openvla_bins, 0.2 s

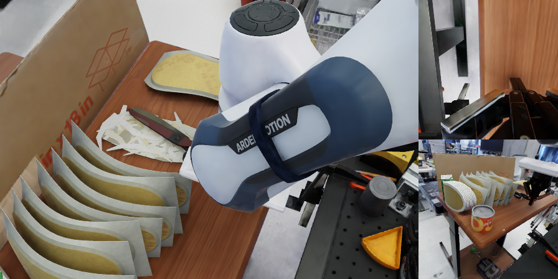R 54 80 746, 0 59 81, -93 -30 22, 3. Camera 670, 0 -59 -81

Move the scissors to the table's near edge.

128 110 115 129 111 105 127
